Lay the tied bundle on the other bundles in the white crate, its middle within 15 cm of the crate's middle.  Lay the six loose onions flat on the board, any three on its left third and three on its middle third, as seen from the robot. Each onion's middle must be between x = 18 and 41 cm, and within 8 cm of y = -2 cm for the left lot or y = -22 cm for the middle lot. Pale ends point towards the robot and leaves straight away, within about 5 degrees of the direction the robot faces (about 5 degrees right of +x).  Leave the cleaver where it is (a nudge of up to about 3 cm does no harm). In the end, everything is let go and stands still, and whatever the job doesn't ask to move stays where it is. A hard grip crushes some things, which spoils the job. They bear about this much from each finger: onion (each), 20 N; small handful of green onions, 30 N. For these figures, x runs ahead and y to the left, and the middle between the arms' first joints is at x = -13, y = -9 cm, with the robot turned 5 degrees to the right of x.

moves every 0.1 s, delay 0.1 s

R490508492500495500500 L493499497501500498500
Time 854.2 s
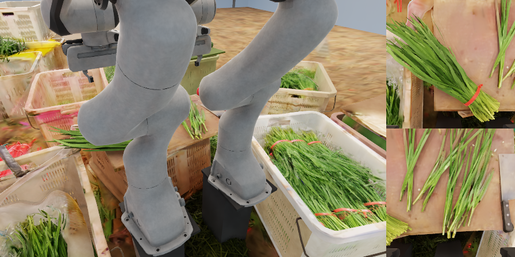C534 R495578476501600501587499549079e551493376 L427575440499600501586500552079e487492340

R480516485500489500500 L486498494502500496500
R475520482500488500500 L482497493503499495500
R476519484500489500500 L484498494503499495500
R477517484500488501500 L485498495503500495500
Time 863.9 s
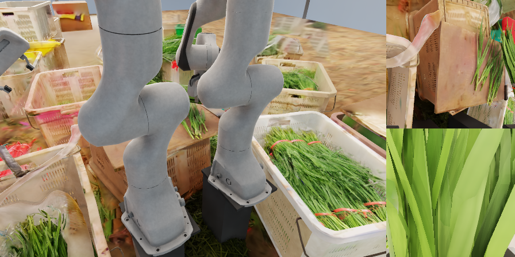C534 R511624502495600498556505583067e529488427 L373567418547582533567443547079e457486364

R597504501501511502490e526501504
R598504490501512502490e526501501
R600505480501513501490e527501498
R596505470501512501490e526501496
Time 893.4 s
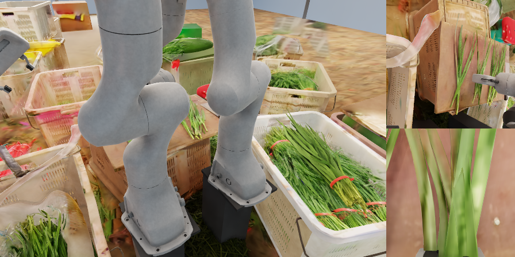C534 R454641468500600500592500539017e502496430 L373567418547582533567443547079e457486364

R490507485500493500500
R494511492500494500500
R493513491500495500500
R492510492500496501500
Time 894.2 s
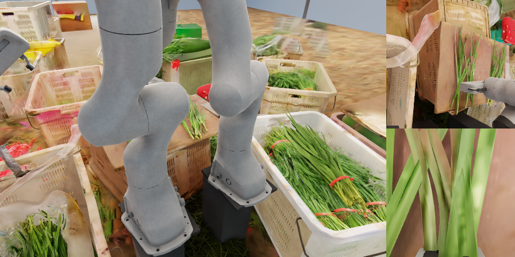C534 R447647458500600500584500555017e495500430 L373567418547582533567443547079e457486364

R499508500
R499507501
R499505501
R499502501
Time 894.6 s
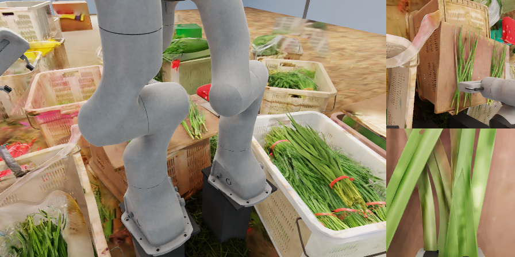C534 R447650458500600500584500555017e493501431 L373567418547582533567443547079e457486364

hold
hold
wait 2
R500500500500500500514
R500500500500500500514
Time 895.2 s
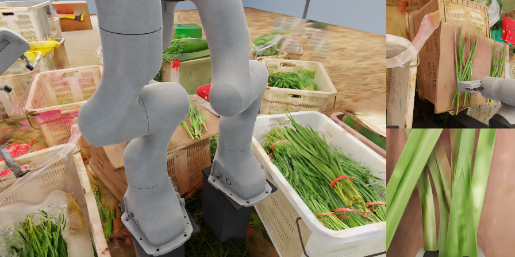C534 R447650458500600500584500555019e493502431 L373567418547582533567443547079e457486364

R500500500500500500509
hold
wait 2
R502478502
R504456504
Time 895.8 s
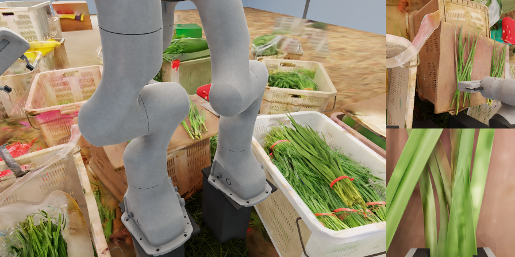C534 R447649458500600500584500555030e494501431 L373567418547582533567443547079e457486364

R514458514499502500500
R523479521499504500500
R525499526499505500500
R522498526500504501500
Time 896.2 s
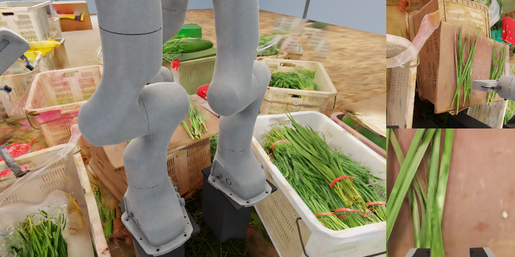C534 R453637465501600500586500551030e506493427 L373567418547582533567443547079e457486364

R521494525500504501500
R525496526500504500500
R516498516
R514497515500502500500
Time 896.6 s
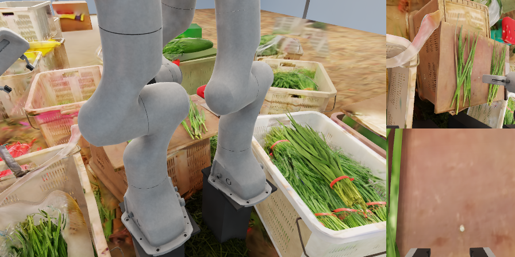C534 R461636475500600500589500546030e509493429 L373567418547582533567443547079e457486364

R516497519500503500500
R525497528500504500500
R516498518
R513498514499502500500
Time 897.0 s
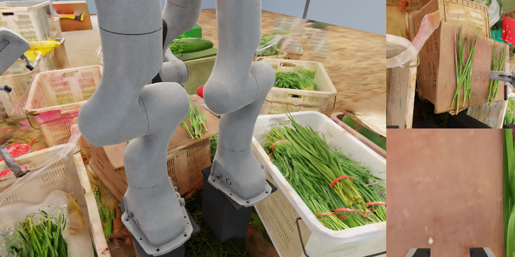C534 R469635484500600501591499542030e512493431 L373567418547582533567443547079e457486364

R516498518499504500500
R523497527499504500500
R516499519
R508500511500501501500
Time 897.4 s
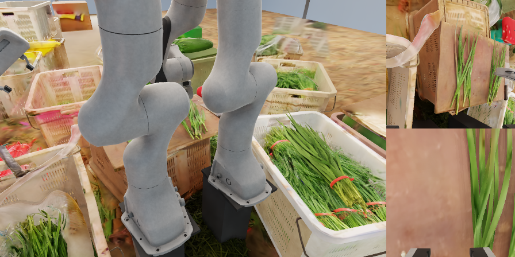C534 R477634493501600500593499537030e514493433 L373567418547582533567443547079e457486364

R508500510500502501500
R512499513
R510499512500502500500
R505499507
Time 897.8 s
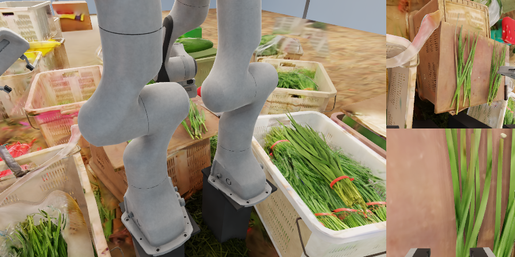C534 R481633497500600500594500535030e515493435 L373567418547582533567443547079e457486364

R504500505
R505500505
R505500506499501500500
R505499506
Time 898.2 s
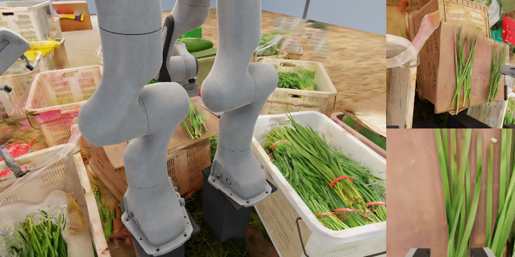C534 R483633500500600500594500534030e516493436 L373567418547582533567443547079e457486364

R504499506
R503500504
hold
hold
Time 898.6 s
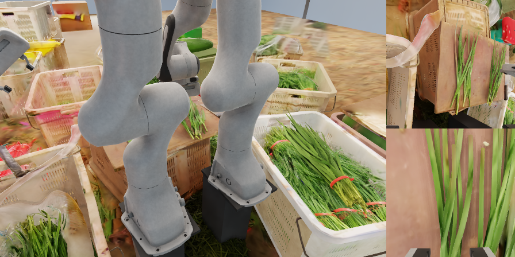C534 R485633502500600500594500533030e516494436 L373567418547582533567443547079e457486364

hold
hold
R500514499500501500490
R500526499500501500490
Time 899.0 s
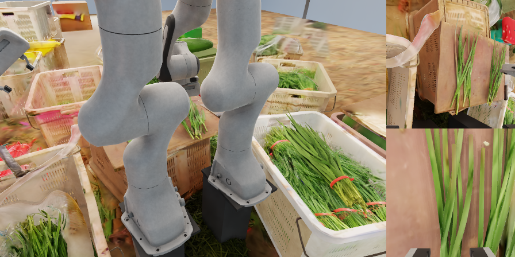C534 R485633501500600500594500533025e515494437 L373567418547582533567443547079e457486364

R500529500
R500521502501500501505
R500512502
R501512500
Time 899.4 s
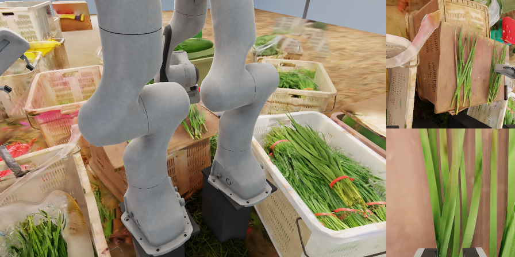C534 R485643501500600500595500532019e511499444 L373567418547582533567443547079e457486364

R500512500
R499509501
R500507501
R500507500
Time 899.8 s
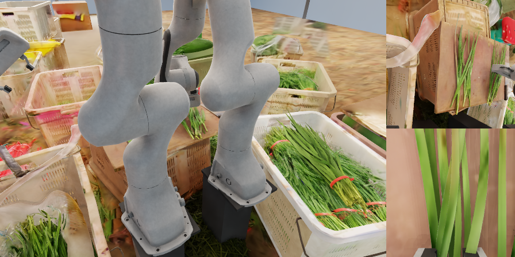C534 R485648501500600500595500532019e509502447 L373567418547582533567443547079e457486364

R500507500
R500505501
R500503501
R500502501
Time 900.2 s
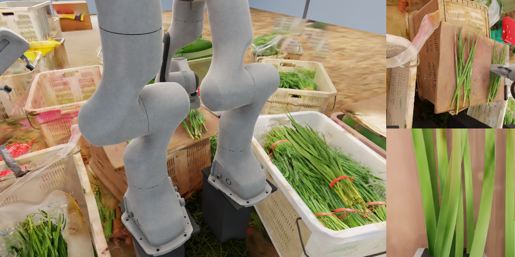C534 R485650501500600500595500532019e508503449 L373567418547582533567443547079e457486364

R500503500
R500502500
hold
hold
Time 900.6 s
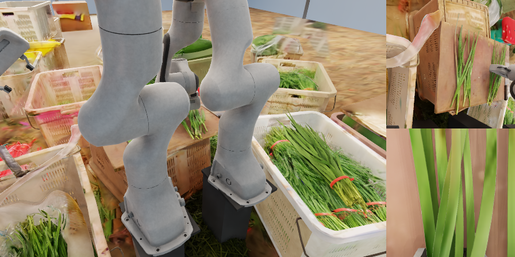C534 R485651501500600500595500532019e508504450 L373567418547582533567443547079e457486364

hold
R500499500500500500492
R500500500500500500492
hold
hold
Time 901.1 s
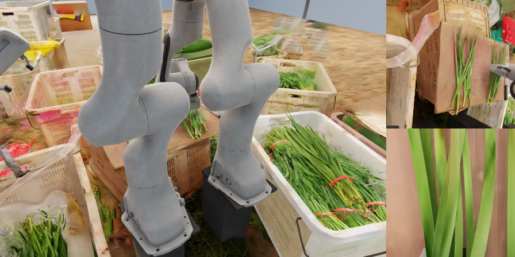C534 R485651501500600500595500532011e508503449 L373567418547582533567443547079e457486364

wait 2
R494478496
R488456492
R490463492
R499488496
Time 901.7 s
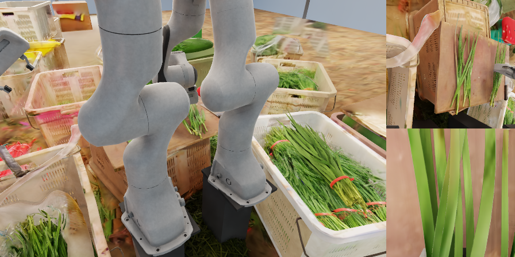C534 R481640500499600500595501532011e510499443 L373567418547582533567443547079e457486364

R506511502
R502505503
R498497501
hold
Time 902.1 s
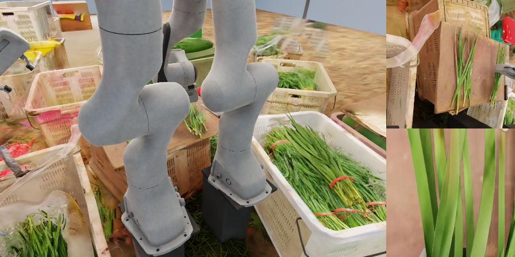C534 R482640500500600500595500532011e511497441 L373567418547582533567443547079e457486364

hold
hold
hold
hold
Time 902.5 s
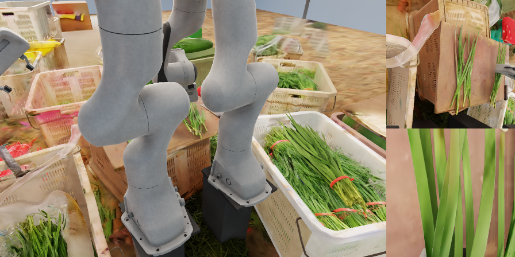C534 R482640499500600500595500532011e511497441 L373567418547582533567443547079e457486364

hold
R491500498e497501500
R466501491500498500500e487503498
R434503479500496500500e475507495
R409504463499495500500e465510490
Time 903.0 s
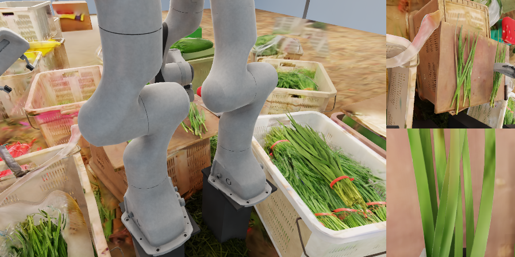C534 R477640498500600501594500533011e510497440 L373567418547582533567443547079e457486364

R402504450499495500500e462512485
R407504440499496499500e463512481
R419504436500496499500e467511480
R440504444e475509482
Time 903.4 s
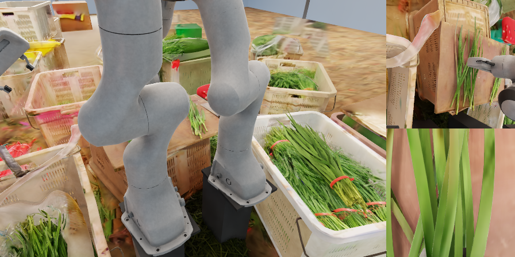C534 R434642474500600500591500541011e494502433 L373567418547582533567443547079e457486364

R466501465500499500500e486505489
R490500490e496502497
R500499502
R502500503
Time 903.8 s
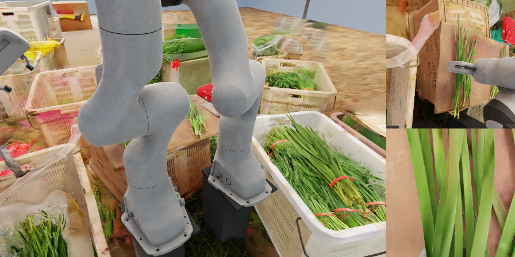C534 R421642462500600500590500543011e488504429 L373567418547582533567443547079e457486364

hold
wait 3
R497506498
R496511497
R494513497
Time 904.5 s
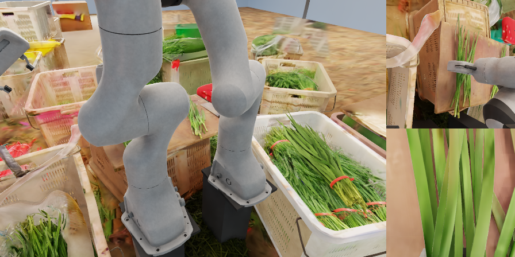C534 R421644462500600500590500543011e487505429 L373567418547582533567443547079e457486364

R495510498
R496506499
R497506499
R497507498
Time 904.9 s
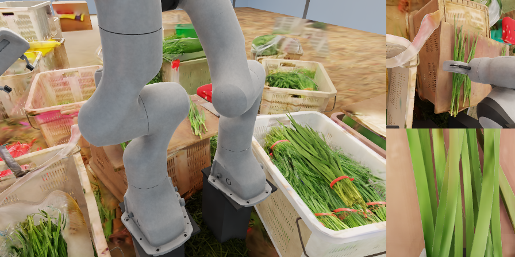C534 R419647461500600500590500543011e484507430 L373567418547582533567443547079e457486364

R497506499
R498505499
R499504501
R500503500
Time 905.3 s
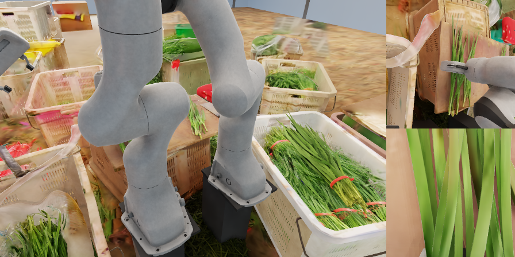C534 R419650460500600500590500543011e483509430 L373567418547582533567443547079e457486364

hold
hold
hold
R499500501500500500513
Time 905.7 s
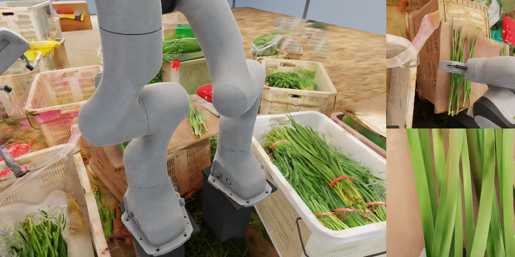C534 R419650460500600500590500543011e482510430 L373567418547582533567443547079e457486364

R500500500500500500513
R500500500500500500509
hold
hold
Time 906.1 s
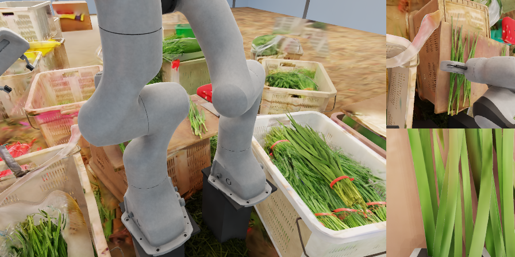C534 R419650460500600500590500543024e483509430 L373567418547582533567443547079e457486364

hold
R501485501
R503469501500501500500
R511461502500507500500
R518467503500511500500
R513487502500507500500
